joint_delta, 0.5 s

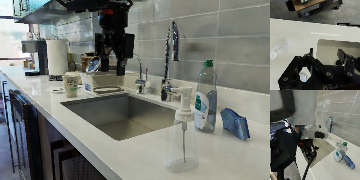R joints -18 -34 -19 -149 -9 115 -11, 289 -220 367, 0 5 -100, 34 94 5, 70. Camera -181 -563 431, 85 49 -19, 50 -86 0

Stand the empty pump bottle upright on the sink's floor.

R455601445602489504524499
